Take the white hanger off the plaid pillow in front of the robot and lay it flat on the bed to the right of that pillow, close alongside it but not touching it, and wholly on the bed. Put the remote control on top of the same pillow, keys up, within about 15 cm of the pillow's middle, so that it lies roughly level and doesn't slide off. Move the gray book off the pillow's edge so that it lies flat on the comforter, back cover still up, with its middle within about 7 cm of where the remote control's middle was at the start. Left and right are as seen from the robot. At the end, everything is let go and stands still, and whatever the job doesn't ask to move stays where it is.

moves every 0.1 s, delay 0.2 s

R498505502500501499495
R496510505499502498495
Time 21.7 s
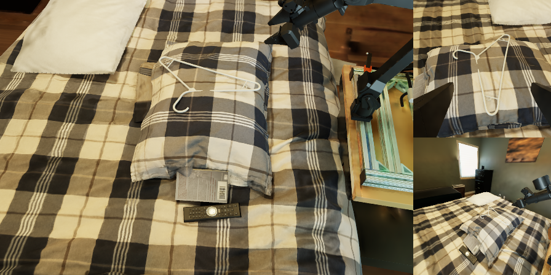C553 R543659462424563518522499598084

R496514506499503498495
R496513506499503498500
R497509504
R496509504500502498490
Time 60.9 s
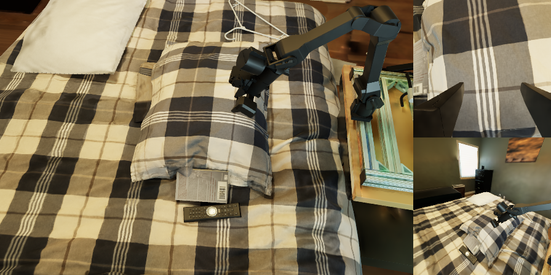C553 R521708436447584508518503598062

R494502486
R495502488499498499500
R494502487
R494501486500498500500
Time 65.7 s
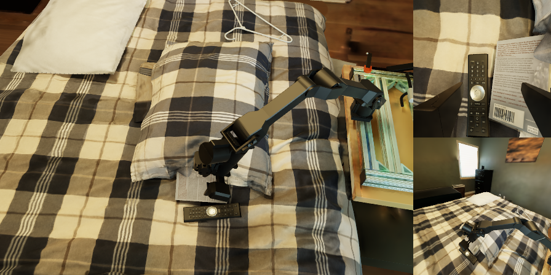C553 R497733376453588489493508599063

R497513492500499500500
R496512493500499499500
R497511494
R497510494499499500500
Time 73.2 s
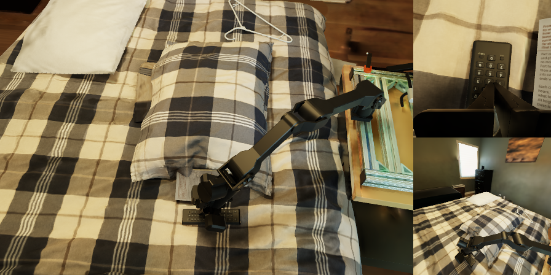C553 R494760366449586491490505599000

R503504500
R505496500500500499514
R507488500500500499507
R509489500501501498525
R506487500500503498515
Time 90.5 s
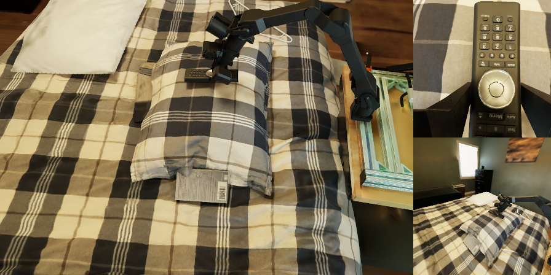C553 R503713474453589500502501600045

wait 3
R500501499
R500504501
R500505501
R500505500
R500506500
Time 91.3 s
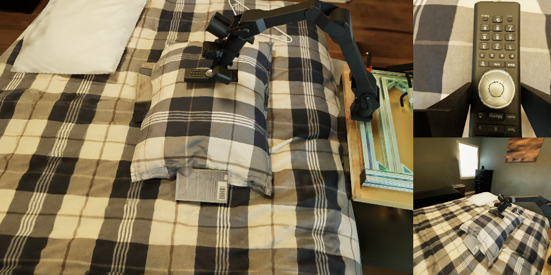C553 R503713474453588501502500600045

R500506500
R501506500
R500505500
R500505500
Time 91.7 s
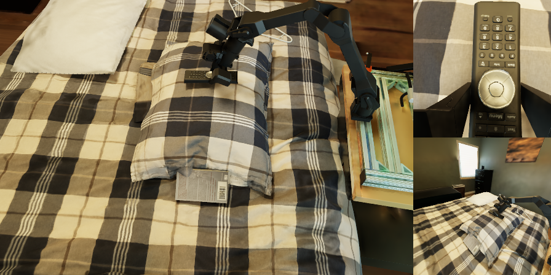C553 R503715474453588501502500600045

R500506499
R501507500
R500505501
R501506500
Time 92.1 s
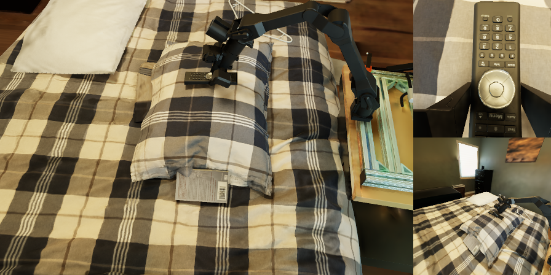C553 R503717474453588501502500600045

R500505500
R501506500
R500506500
R500506500
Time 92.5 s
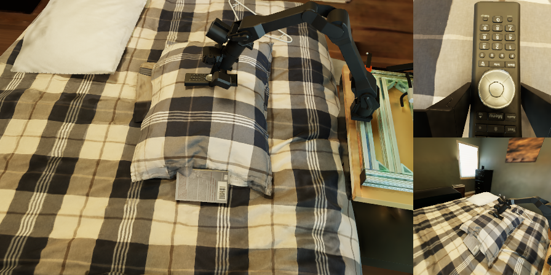C553 R503719474453588501502500600045

R500506499
R501506500
R500505501
R500506500
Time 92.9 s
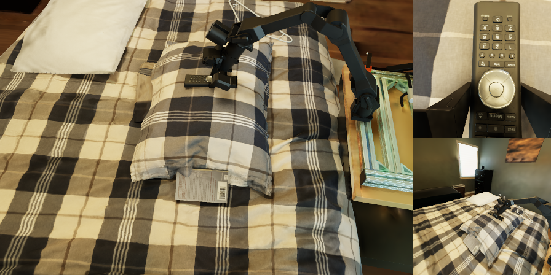C553 R503720474453588501502500600045

R500506500
R500500500500500500490
R500500500
hold
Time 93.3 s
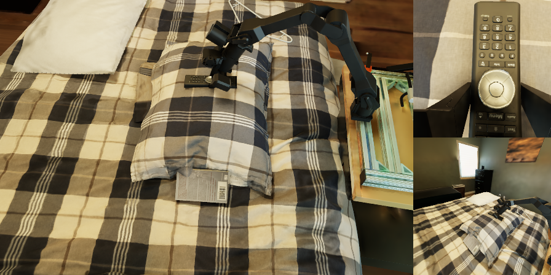C553 R502721474452588501502500600045

hold
R501502500500500500524
R501502500500500499524
R501502499500500499523
hold
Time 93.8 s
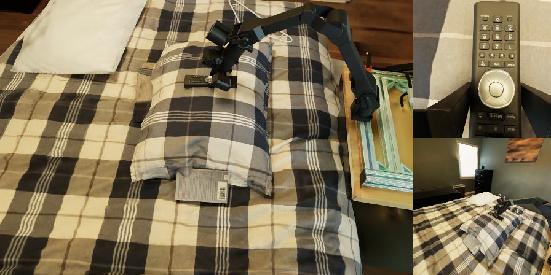C553 R502721474452588501502500600055

R501503499
hold
hold
hold
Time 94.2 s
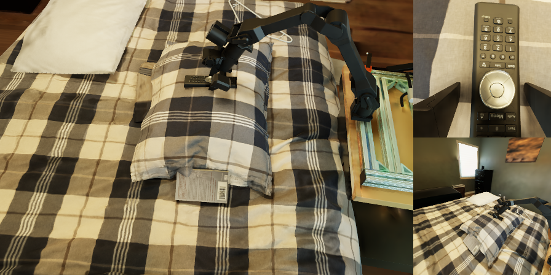C553 R502721474452588501502500600068

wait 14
R500485499
R500471498
R496459485
R494455473501501502500
R496473473
R497489481502501501500
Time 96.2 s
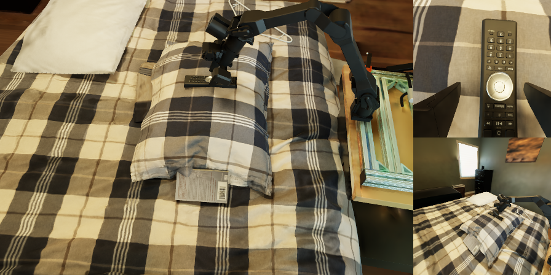C553 R502711470453588501502500600068

R498499487
R498500486
R497498485
R497497485
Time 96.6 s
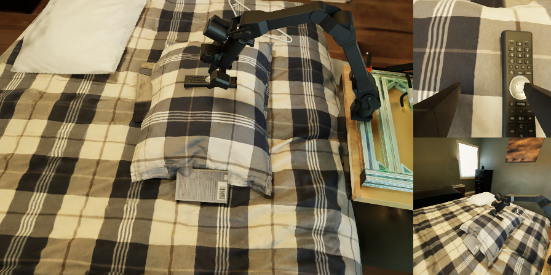C553 R501707462453588503503498600068

R497497486502501501500
R497497487
R498498487501500501507
R498498487500500501507
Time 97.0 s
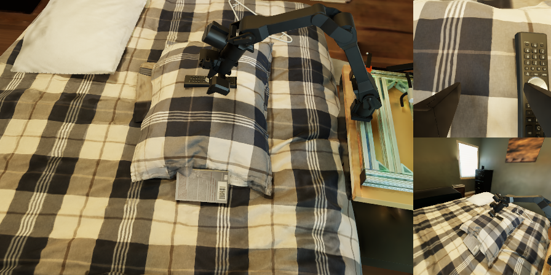C553 R500707456453588504503497600068

R498498485501501501506
R497499485
R497500485
R497499485
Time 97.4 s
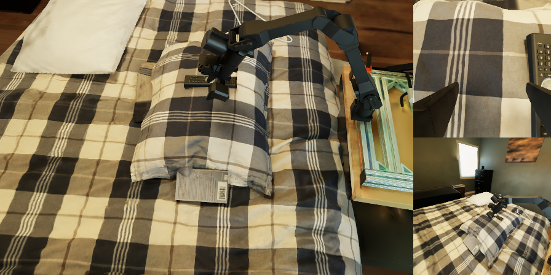C553 R500707451453588506503495600073

R497498486501501501500
R497497487
R498499486501500501505
R498500486501500501505
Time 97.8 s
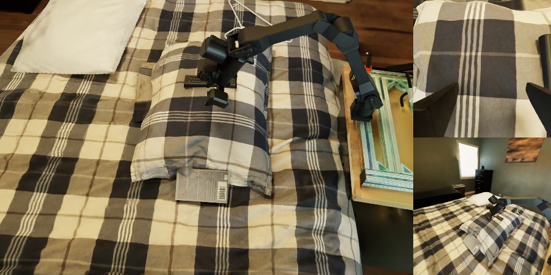C553 R499707445453588507504494600073

R497499486
R496498485501501501500
R497498485
R497497486
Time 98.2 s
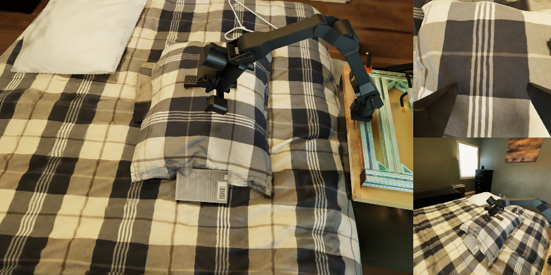C553 R498708439452588508504493600075

R497498485501500501500
R497498486
R498499486501501501505
R497499486501501501505
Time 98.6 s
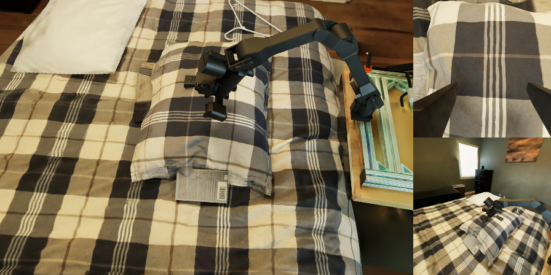C553 R498708433452587509504492600075

R497499485501501501505
R497499485
R497498485
R497498486501500501500
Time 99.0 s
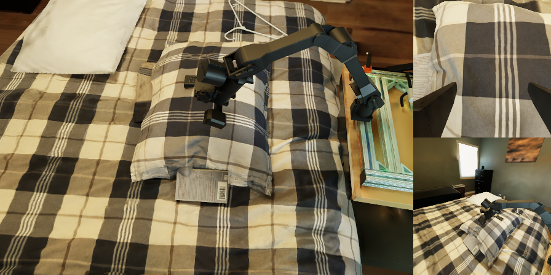C553 R497708428452587511505490599077

R497498485
R497498486
R498500486501501501506
R497502486501501501506
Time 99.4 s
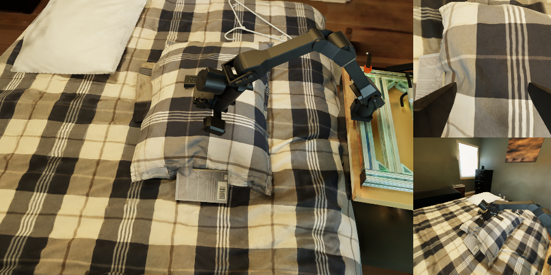C553 R496709422452587512505489599077

R497502486
R497501486501501501500
R497501486
R497501485
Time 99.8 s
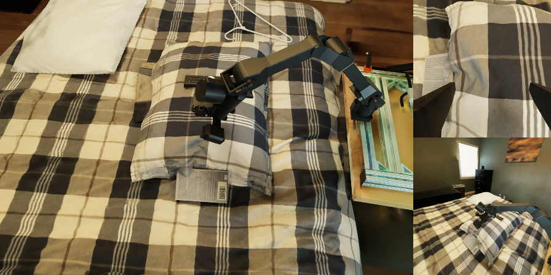C553 R496710416452587514506487599081

R498501485
R498501487501500501500
R497503488501501501505
R497505488501501501505
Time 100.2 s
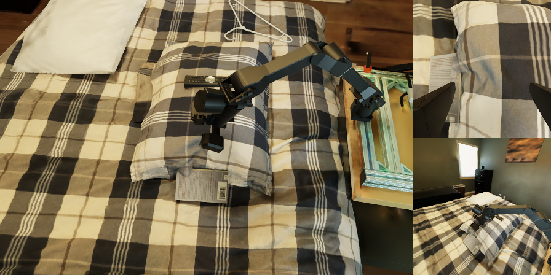C553 R495712411452587515506486599081

R497505487
R498506487
R498505488
R498506488
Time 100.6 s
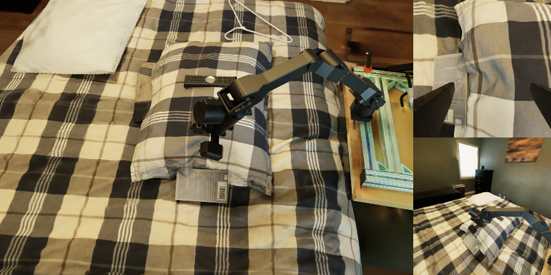C553 R495715406452586517507484599082

R497505487501500501500
R497506488
R498507489
R498508490
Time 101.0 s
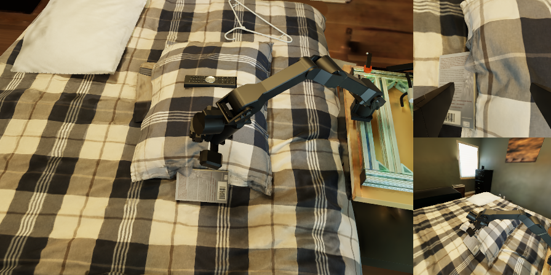C553 R494718401452586518507483598082

R497509490
R497509489
R498508491
R498507491
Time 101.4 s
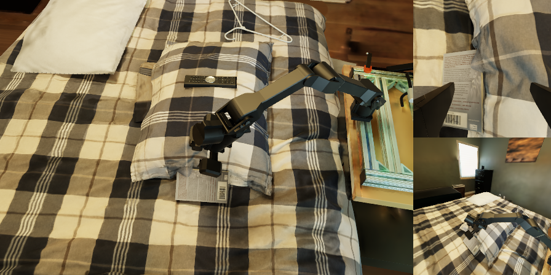C553 R494723398452586518507483598082

R498509492
R498510493
R498510494
R498508493
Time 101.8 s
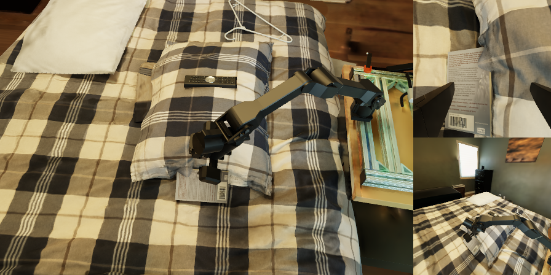C553 R494727395452586518507483598082

R498507493
R498506495
R498505496
R498504496
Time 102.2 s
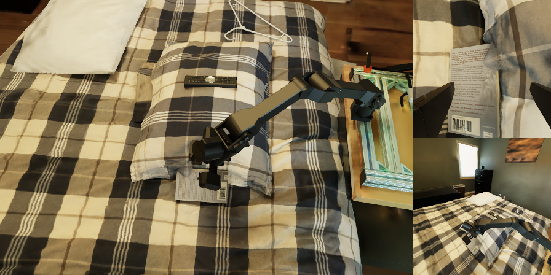C553 R493732392452586518507483598082

R499504496
R498504497
R498503497
R498502498
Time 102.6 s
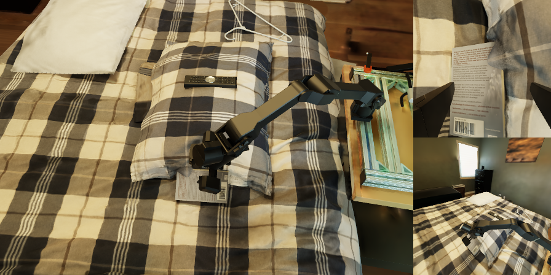C553 R493734391452586518507483598082

R498501498
R499502497
R499502497
R498502498
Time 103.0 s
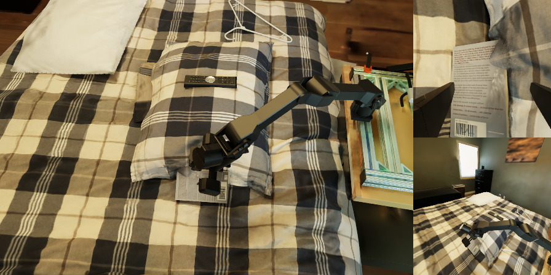C553 R493736391452586518507483598082

R498502498
R499503498
R498501498
R499502497
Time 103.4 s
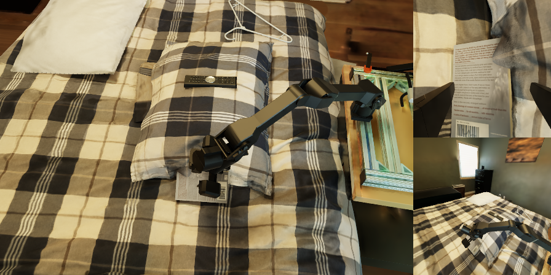C553 R493738390452586518507483598082

R499502497
R498502498
R498500499
R498498499
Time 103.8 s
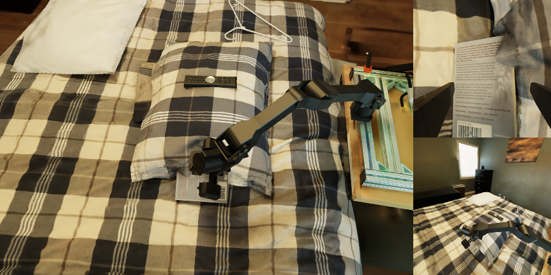C553 R493740389452586518507483598082

R498498499
R499498499
R499498499
R499498499
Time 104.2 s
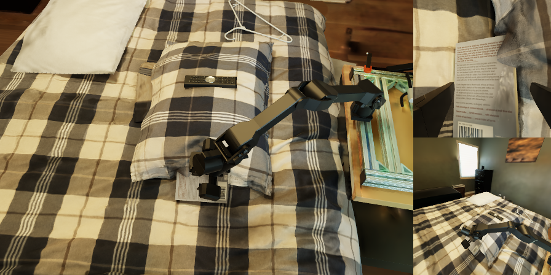C553 R493740389452586518507483598082

R499498499
R499497499
hold
hold
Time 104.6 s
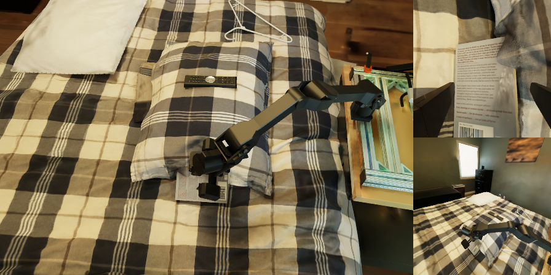C553 R493740389452586518507483598082

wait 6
R501506501500500499500
R501512502499500498500
R502514501500499497500
R502514501
R501513501500500498500
R501512499
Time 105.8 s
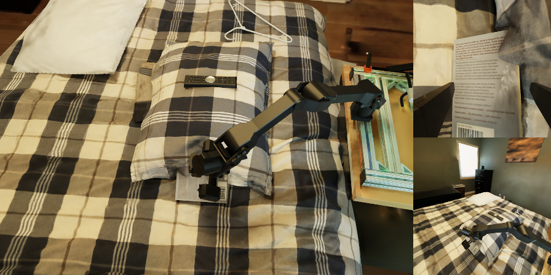C553 R494744390454587518507484598082

R500511500
R499508498
R499507497
R500506495
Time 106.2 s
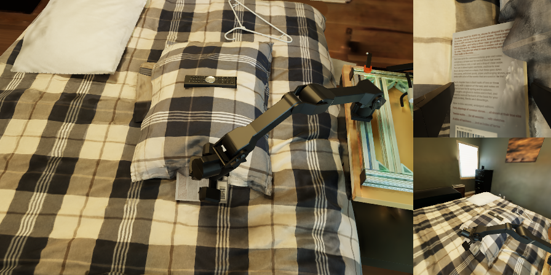C553 R494748389455587518506483598082

R500505495
R501504491500499502500
R501505490
R502505488500499502500
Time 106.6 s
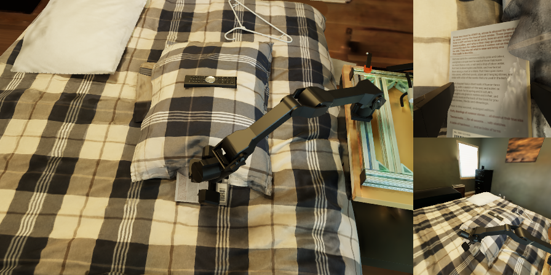C553 R493750388454587518507483598083

R502502489
R502503492
R501501494499500501500
R501501493498500501500
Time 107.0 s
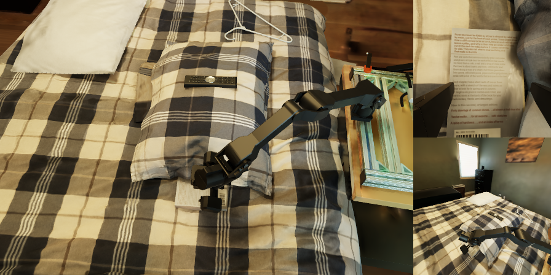C553 R494751384452586517506483598083

R502501494
R502500493499500501500
R501501494
R501501496498500501500
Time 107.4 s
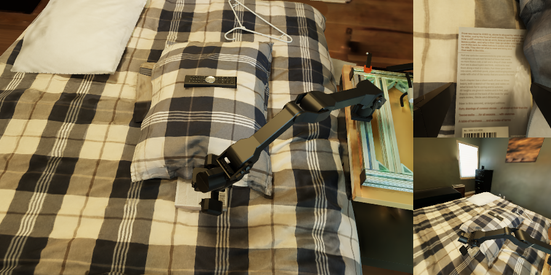C553 R495751381451586516506485599083

R501500496
R501500496
R501501496
R501501495499500500500
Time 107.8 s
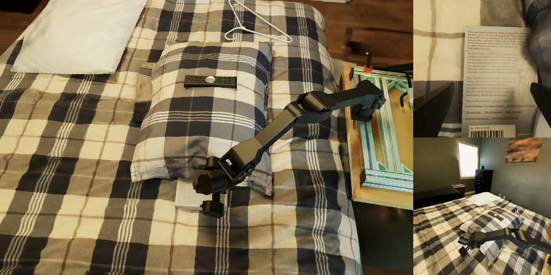C553 R495752380450586514506487599083

R501502496
R501501496498500500500
R501501495
R502501495
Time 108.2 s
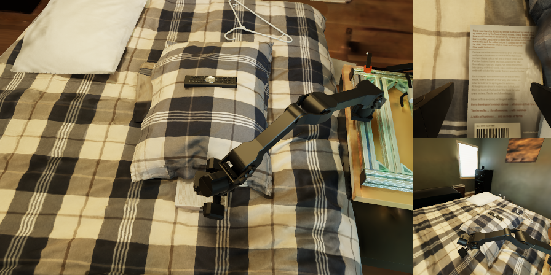C553 R496752378450586514506488599083

R502501496499500501500
R501501495
R500501498
hold
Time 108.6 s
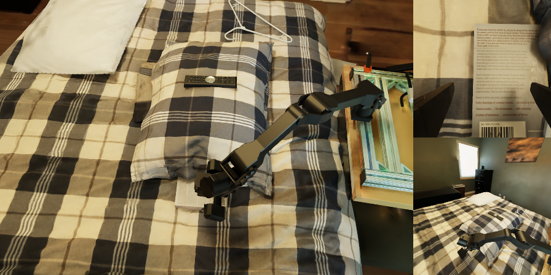C553 R496752376450586512506490599083

hold
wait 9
R500501499
R500502496
R499503495499500501500
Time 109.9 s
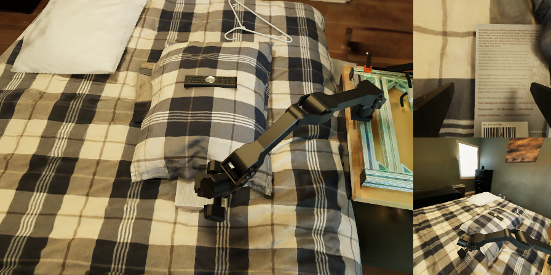C553 R496752376449585512507490599083

R499503497
R500503498499500501500
R499503498
R499503498499500501500
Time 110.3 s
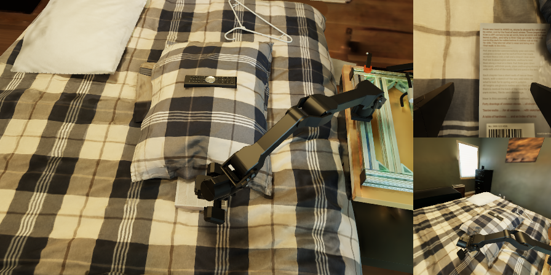C553 R496753374449585511507491599083

R499501497
R500503496499500501500
R499502497
R499503498
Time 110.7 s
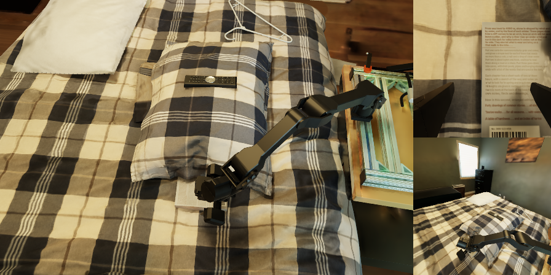C553 R496754374448585510507492599083

R500505499
R500504499
R499504499
R499503499
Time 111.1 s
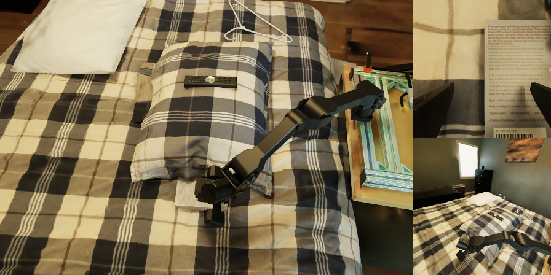C553 R496756373447584510507493599083

R500503500
R500503500
R500504500
R500505500
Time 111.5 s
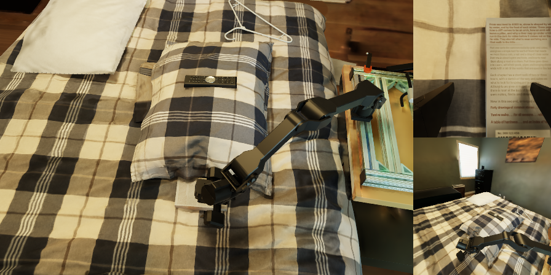C553 R496757373447584510507493600083

R500503499
R500503500
R500505500
R500500500
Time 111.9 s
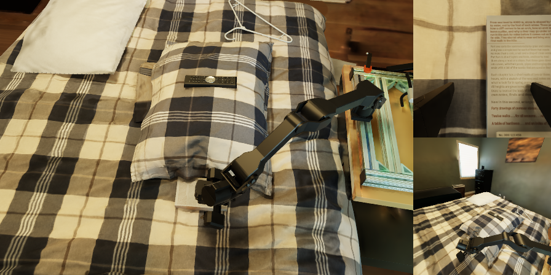C553 R496758372447584510507493599083

R500500500
hold
R501503501
R502504498
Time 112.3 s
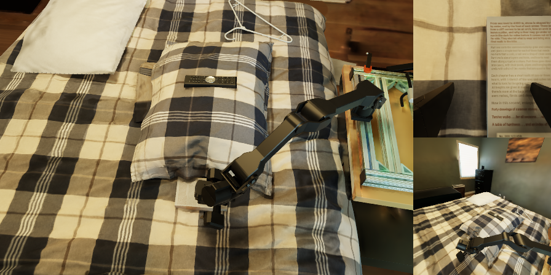C553 R495758372446584510507493599083

R504508497
R506509495499500500500
R507508494
R508508492
R510509490499499499500
R510507489
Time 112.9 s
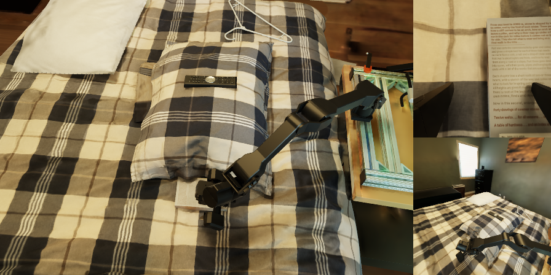C553 R495758372444583510509493599084

R511507489499499499500
R511507488
R510508490499499499500
R509508491
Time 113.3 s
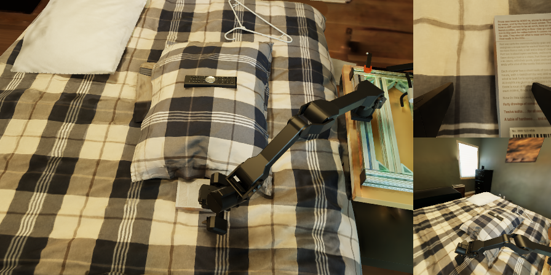C553 R497758368443582509509495599085

R509509493
R509507491499499499500
R509508492
R509508494
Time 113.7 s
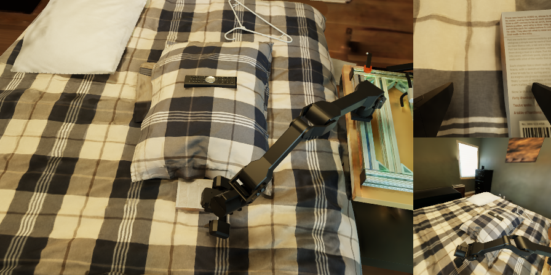C553 R499758365442581508509496600085

R508508493499499498500
R508508494
R507507494
R508508494
